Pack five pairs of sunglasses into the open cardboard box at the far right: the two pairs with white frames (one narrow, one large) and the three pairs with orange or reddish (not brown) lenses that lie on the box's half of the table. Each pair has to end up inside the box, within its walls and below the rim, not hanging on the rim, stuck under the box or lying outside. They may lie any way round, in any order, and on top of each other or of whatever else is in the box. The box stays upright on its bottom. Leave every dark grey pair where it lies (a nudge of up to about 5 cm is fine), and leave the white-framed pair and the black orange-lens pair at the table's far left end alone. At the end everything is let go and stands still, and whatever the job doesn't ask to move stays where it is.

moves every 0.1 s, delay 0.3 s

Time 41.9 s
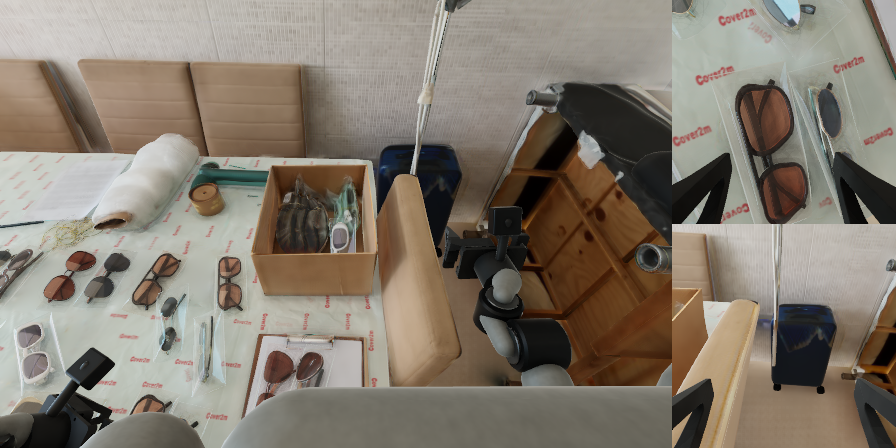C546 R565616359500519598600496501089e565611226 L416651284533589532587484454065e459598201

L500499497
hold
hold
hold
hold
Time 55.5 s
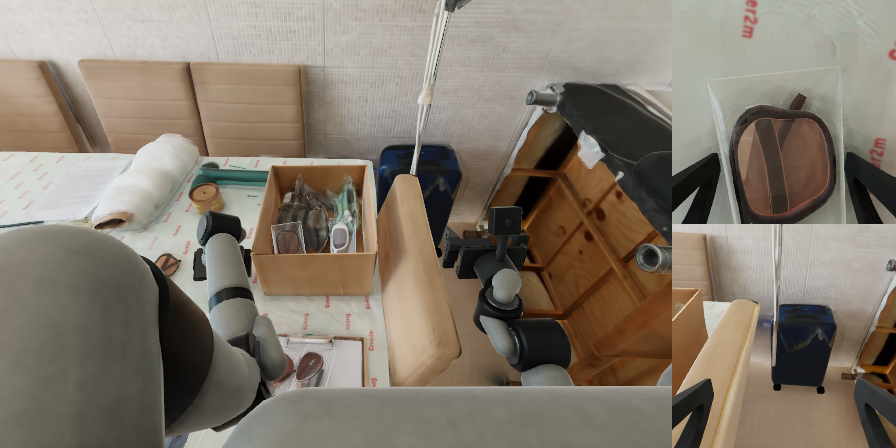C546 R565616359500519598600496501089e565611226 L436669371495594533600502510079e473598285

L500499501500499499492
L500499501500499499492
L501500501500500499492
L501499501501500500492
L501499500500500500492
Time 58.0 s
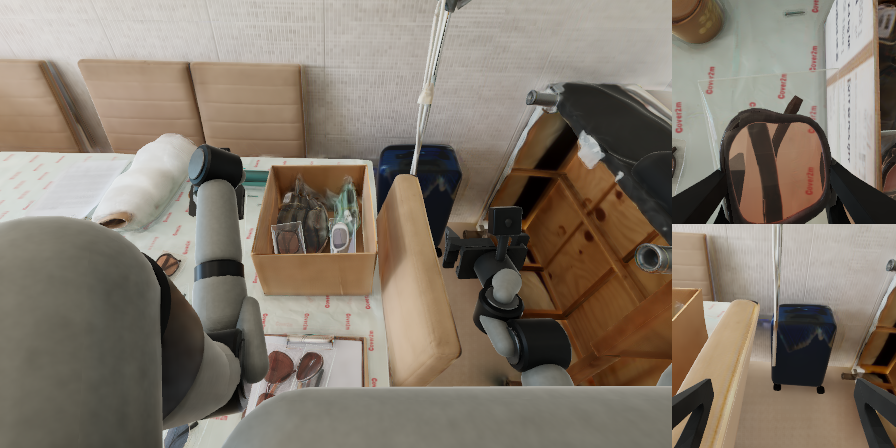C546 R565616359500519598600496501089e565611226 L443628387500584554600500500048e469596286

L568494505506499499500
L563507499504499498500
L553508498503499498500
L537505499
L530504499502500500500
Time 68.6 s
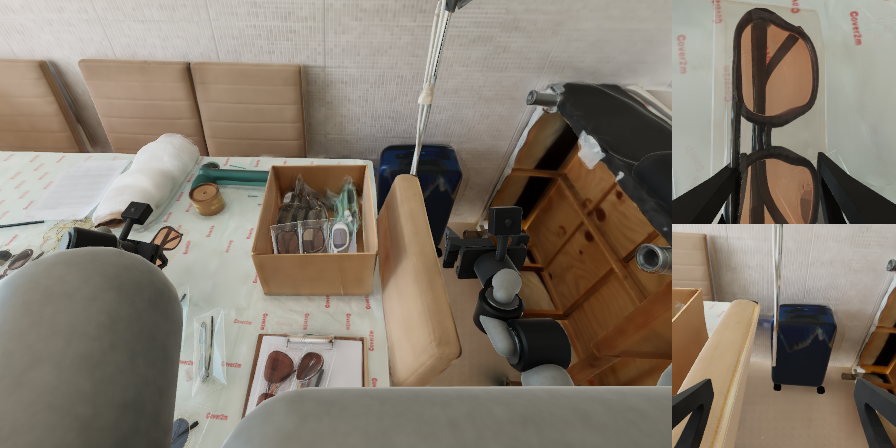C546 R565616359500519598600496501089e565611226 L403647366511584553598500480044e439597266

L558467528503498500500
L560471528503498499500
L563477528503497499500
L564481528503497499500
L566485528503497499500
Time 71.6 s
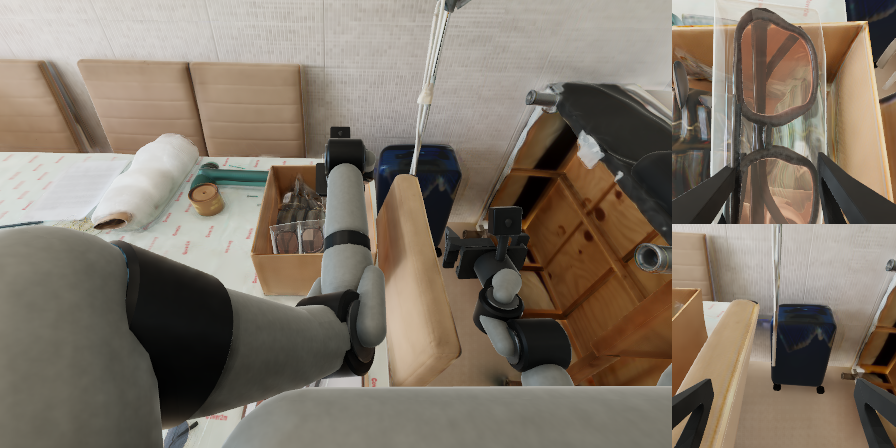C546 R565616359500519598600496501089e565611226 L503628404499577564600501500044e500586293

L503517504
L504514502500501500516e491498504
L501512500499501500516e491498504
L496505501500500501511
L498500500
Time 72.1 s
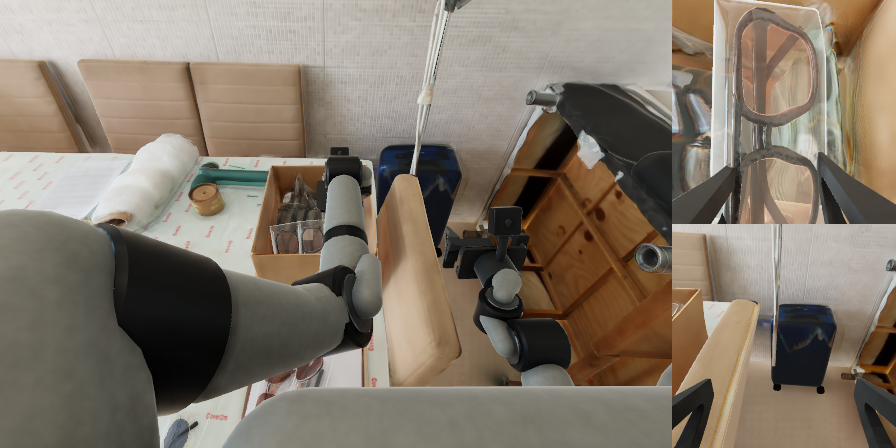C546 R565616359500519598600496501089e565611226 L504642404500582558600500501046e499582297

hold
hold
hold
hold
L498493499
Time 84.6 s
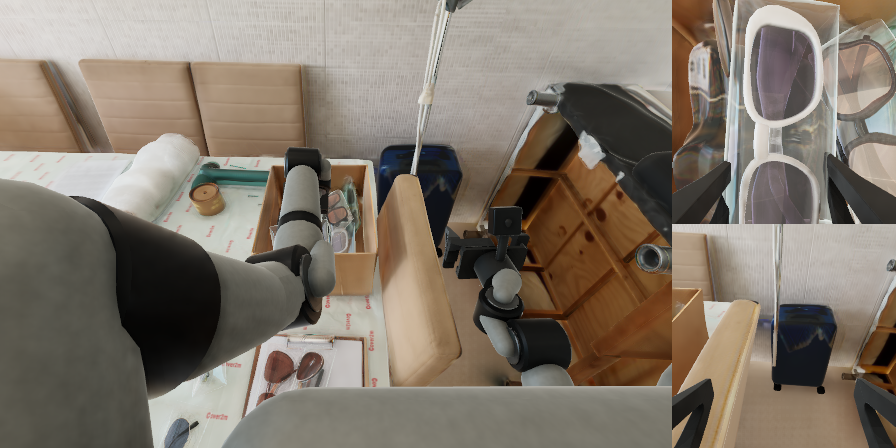C546 R565616359500519598600496501089e565611226 L484645404500587549600500499052e486580302

hold
L499493500
L498486500
L492474498503501500500
L487468495504502499500
L471466489507503499500
L459466486510505499500
L445474483510504500512
L439483480508503500512
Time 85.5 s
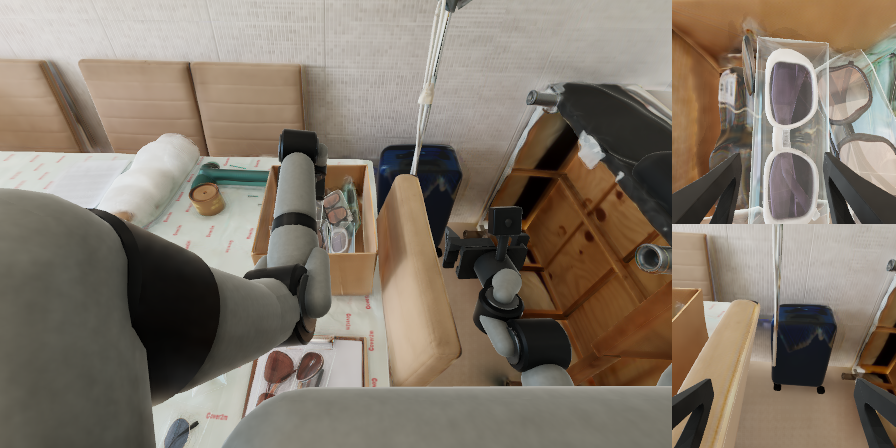C546 R565616359500519598600496501089e565611226 L482632404501584554600501496052e483585298

L437488480506501499521
L435489482505499500515
L445492486503499500511
L456493489503500500500
L467493492
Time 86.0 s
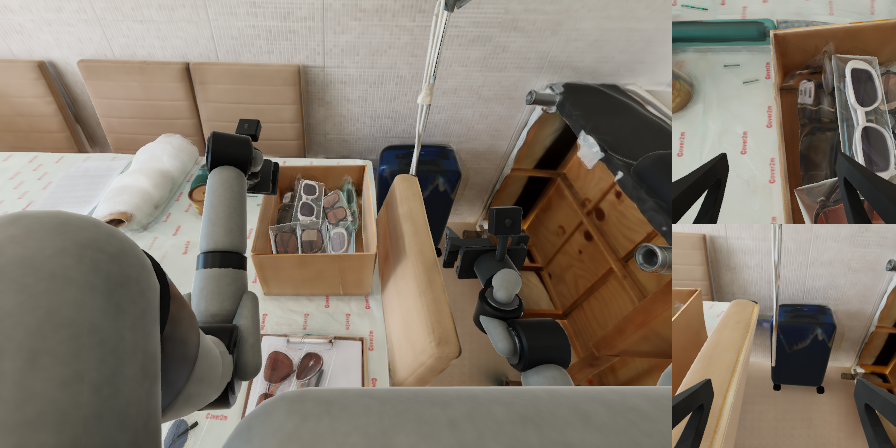C546 R565616359500519598600496501089e565611226 L455619397506574567600500491072e464595286

L474494493
L484495496
L488495497502501499500
L494496499
L497498499
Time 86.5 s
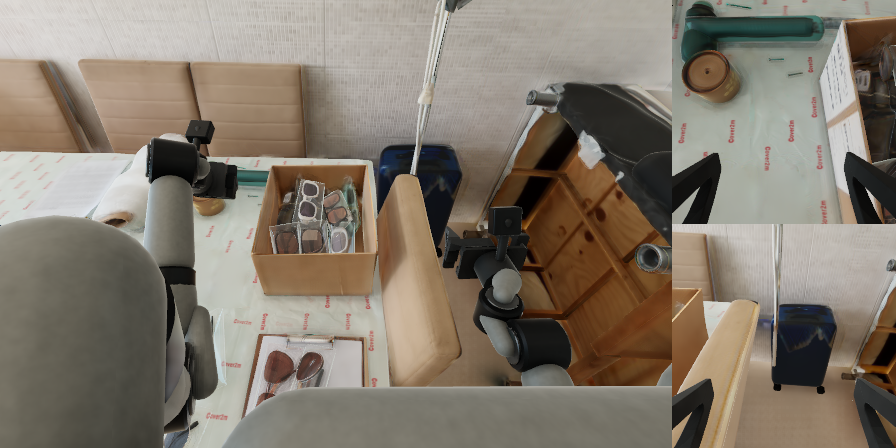C546 R565616359500519598600496501089e565611226 L437616392505572569600501492079e453596281

hold
hold
hold
hold
hold
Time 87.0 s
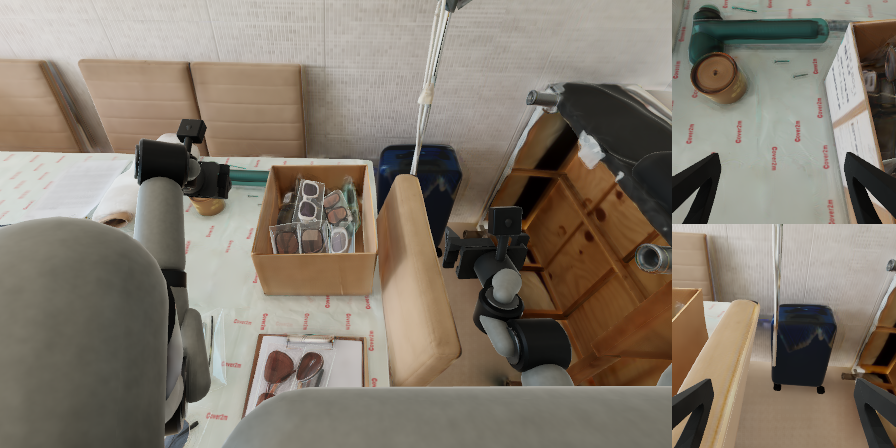C546 R565616359500519598600496501089e565611226 L434615392505571570600501492079e452595280

hold
hold
hold
hold
hold
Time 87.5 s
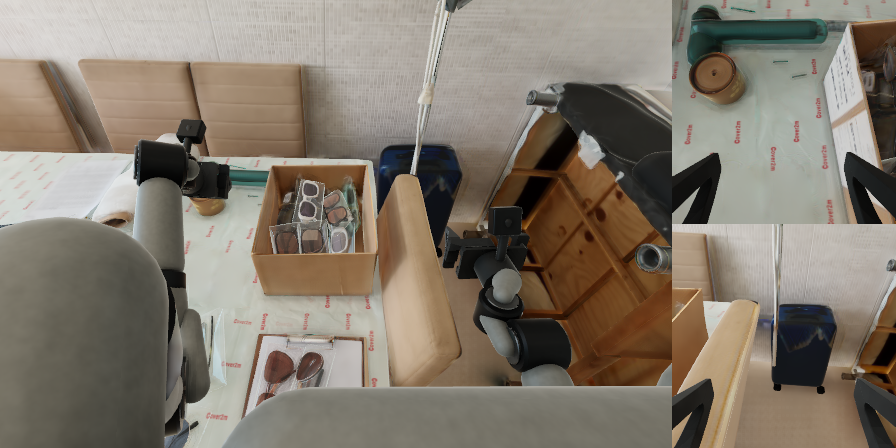C546 R565616359500519598600496501089e565611226 L434615391506571570600500491079e451595280

hold
hold
hold
hold
hold
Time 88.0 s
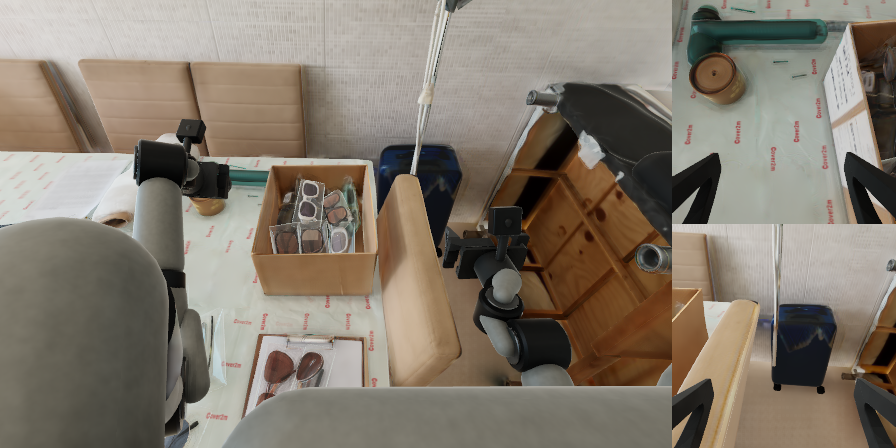C546 R565616359500519598600496501089e565611226 L434615391506571570600500491079e451595280

hold
hold
hold
hold
hold
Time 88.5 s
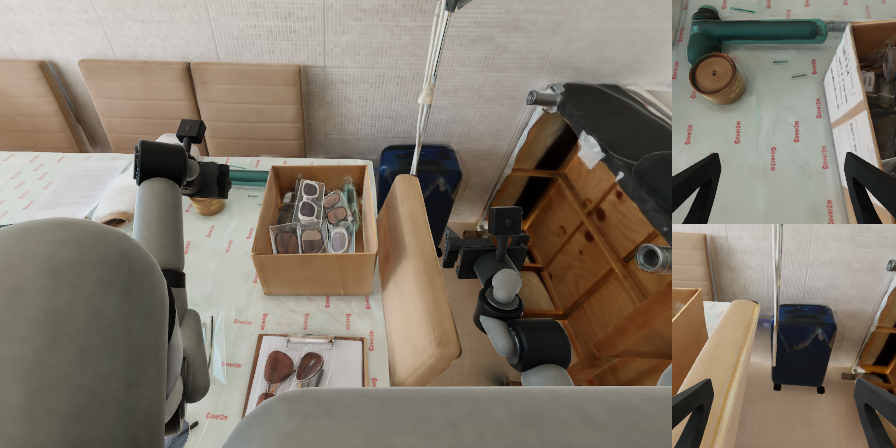C546 R565616359500519598600496501089e565611226 L434615391506571570600500491079e451595280

done
